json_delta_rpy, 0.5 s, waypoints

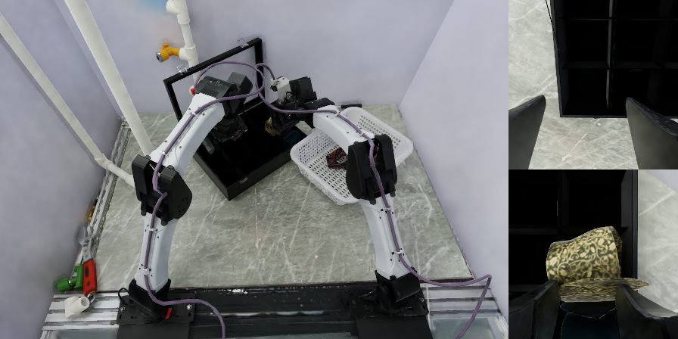R 583 -59 101, 62 45 -64, 59 -81 0, 51. L 423 132 188, 40 29 -87, 59 -81 -1, 80. Camera -141 32 851, 57 0 -82, -2 -100 -2

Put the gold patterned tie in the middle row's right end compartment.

{"right": {"position": {"x": 3.7, "y": 1.4, "z": -30.5}, "rotation": {"roll": 0.4, "pitch": -1.1, "yaw": 0.0}, "grip": 0.33}, "left": {"position": {"x": 0.0, "y": 0.0, "z": -2.0}, "rotation": {"roll": 0.0, "pitch": 0.2, "yaw": 0.0}}}
